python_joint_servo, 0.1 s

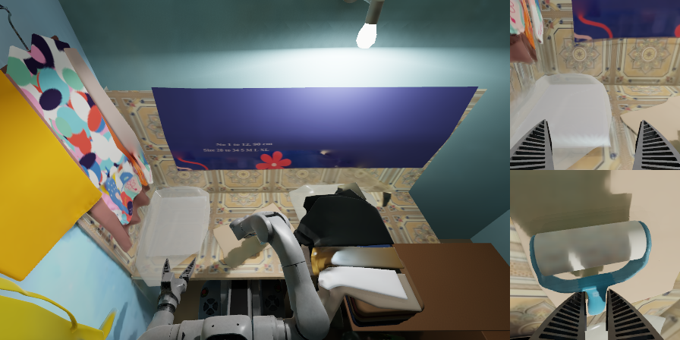R joints 28 12 -154 -86 69 -50 23, 594 -193 58, 37 -46 -81, 91 33 23, 28. L joints 159 15 -15 -168 -22 24 12, 364 261 213, 94 0 -35, 0 -100 -1, 119. Camera -126 -68 1320, 69 -3 -72, -5 -100 0
right.servo_j([0.496, 0.203, -2.694, -1.506, 1.202, -0.870, 0.396])
right.gripper.move(0.028)
left.servo_j([2.776, 0.256, -0.264, -2.937, -0.382, 0.418, 0.205])
left.gripper.move(0.119)

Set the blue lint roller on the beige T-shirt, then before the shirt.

right.servo_j([0.440, 0.194, -2.683, -1.456, 1.141, -0.889, 0.422])
right.gripper.move(0.017)
